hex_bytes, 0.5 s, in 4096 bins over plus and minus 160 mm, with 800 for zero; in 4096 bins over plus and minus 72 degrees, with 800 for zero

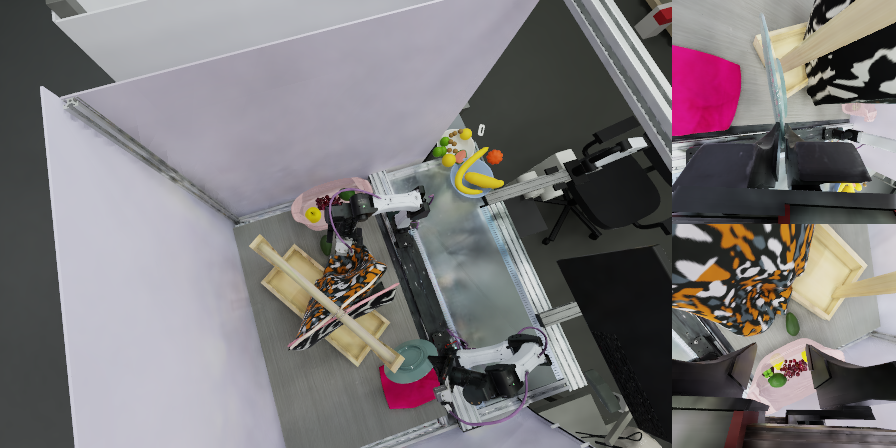R 19 1138 208, -20 82 -54, -98 -14 15, 79. L 343 1158 -240, -79 60 9, -30 -52 80, 3. Camera 1432, 0 97 23, 100 0 0

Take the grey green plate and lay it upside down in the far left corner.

486A02C9C9496576B6117CAB5F6B8C84995B696FFF
